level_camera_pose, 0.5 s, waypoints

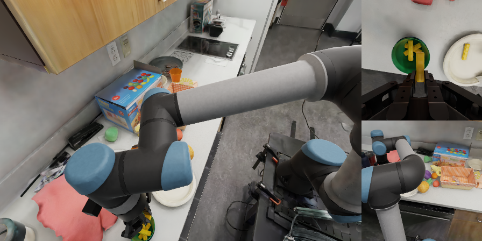R -98 530 118, 16 99 -3, 21 0 98, 13. Camera 685, 0 74 67, 100 0 0
R476633280516599497521500598013

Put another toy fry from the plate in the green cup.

R473645275517598496521500598000
